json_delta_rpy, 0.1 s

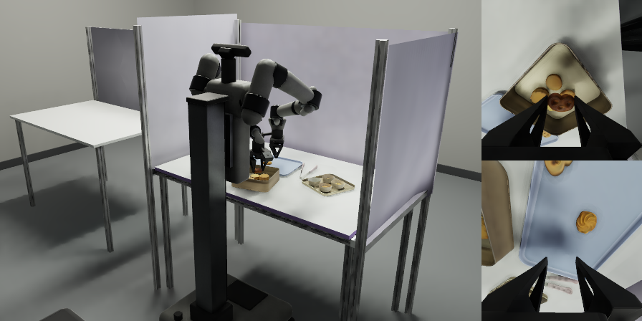R 451 45 76, -1 0 -100, 87 50 -1, 48. L 215 -13 81, 0 1 -100, -90 44 1, 44. Base. Camera -1314 -1147 819, 73 59 -34, 63 -78 0

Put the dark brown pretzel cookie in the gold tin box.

{"right": {"position": {"x": 2.8, "y": 11.2, "z": -2.3}, "rotation": {"roll": -0.1, "pitch": 0.0, "yaw": -0.8}}, "left": {"position": {"x": 1.6, "y": -1.4, "z": -4.4}, "rotation": {"roll": 0.2, "pitch": 0.2, "yaw": 0.1}, "grip": 0.47}}
